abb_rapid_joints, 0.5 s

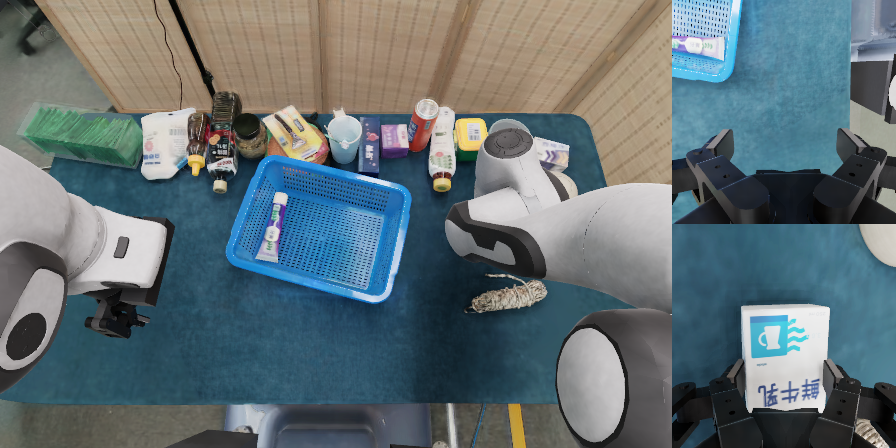R joints -8 30 1 -119 -30 143 -16, 556 -351 36, -8 -28 -96, -16 -94 29, 59. L joints 0 -41 0 -154 0 113 45, 329 250 314, 0 1 -100, -100 0 0, 85. Camera 231 -21 843, 37 3 -93, 7 -100 0
T_ROB_R: MoveAbsJ [-7.6,30.2,1.1,-119.2,-30.0,142.7,-16.1], vmax, fine, tool0;
T_ROB_R: g_MoveTo 59.2;
T_ROB_L: MoveAbsJ [-0.2,-40.6,-0.1,-154.0,0.2,113.3,44.7], vmax, fine, tool0;
T_ROB_L: g_MoveTo 84.9;

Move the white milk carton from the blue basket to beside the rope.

T_ROB_R: MoveAbsJ [-7.5,31.5,0.9,-118.4,-32.7,144.1,-13.9], vmax, fine, tool0;
T_ROB_R: g_MoveTo 84.6;
